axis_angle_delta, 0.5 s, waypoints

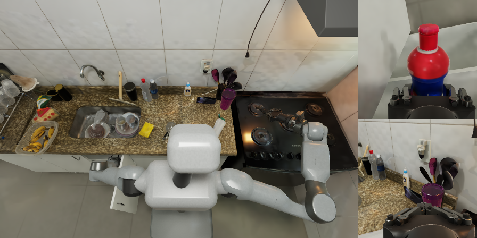R 448 -471 347, 69 59 -42, 64 -76 0, 0. L 338 529 -364, 38 -8 -92, 17 98 -1, 57. Camera -162 -4 1275, 50 2 -87, 2 -100 -1

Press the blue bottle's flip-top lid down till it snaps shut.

right position: 0.0 0.0 0.0
left position: 1.9 0.3 -2.3; rotation: 0.48 -0.42 -0.77 0.6; gripper: 1.7
